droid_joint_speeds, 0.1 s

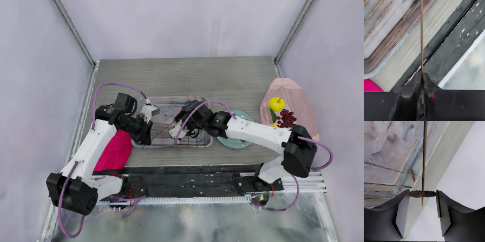R joints 54 86 63 -19 6 -82, 292 8 174, 52 53 -67, 49 46 74, 42. L joints -18 69 63 -68 32 21, 170 167 172, 5 -58 -81, -70 -60 39, 2. Camera -154 37 941, 47 -1 -88, -5 -100 -1

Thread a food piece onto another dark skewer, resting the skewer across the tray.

[0.09, 0.05, 0.05, -0.01, 0.08, 0.08, 0.53, 0.00, 0.00, 0.00, 0.00, 0.00, 0.00, 1.00]
